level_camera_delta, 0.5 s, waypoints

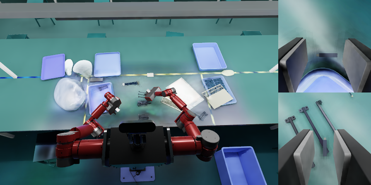R 93 1329 713, -49 77 41, 64 -1 77, 20. L -202 1346 534, 14 99 -10, -61 0 -79, 39. Camera 1376, 1 88 48, 100 -1 0

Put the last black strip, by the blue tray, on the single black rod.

R500500500500500500501 L500515498499500500494
